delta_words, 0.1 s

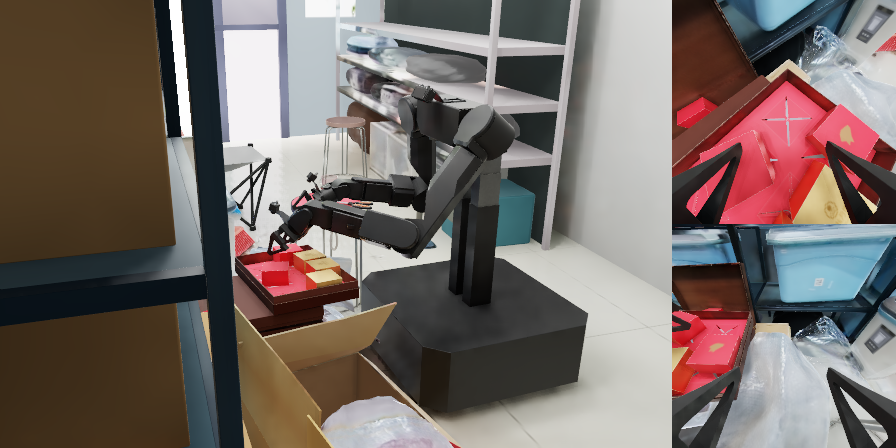R -128 718 2106, -86 39 -33, -35 2 94, 99. L -180 740 1827, -61 76 24, 37 0 93, 99. Camera 829, 0 34 94, 100 0 0

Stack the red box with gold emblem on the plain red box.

R right 0 L right 3 down 1 away 11 cw 8 open 1
